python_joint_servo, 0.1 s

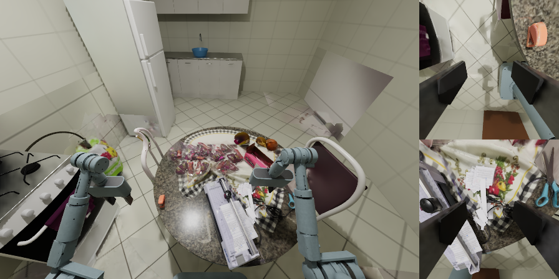R joints 141 -94 -92 -96 -4 120 5, 527 -256 160, 17 -1 -99, -7 -100 0, 74. L joints -120 -89 102 -118 -5 129 -15, 473 410 152, 2 0 -100, 0 -100 0, 73. Base. Head 0 42. Camera 169 -1 812, 74 0 -67, 0 -100 0
right.servo_j([2.461, -1.640, -1.605, -1.667, -0.072, 2.088, 0.093])
right.gripper.move(0.074)
left.servo_j([-2.098, -1.548, 1.788, -2.059, -0.089, 2.253, -0.261])
left.gripper.move(0.073)
base.move(0.000, 0.000, 0.000)
head.move(0.000, 0.728)

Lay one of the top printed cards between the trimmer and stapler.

right.gripper.move(0.072)
left.gripper.move(0.072)
base.move(0.010, 0.000, 0.000)
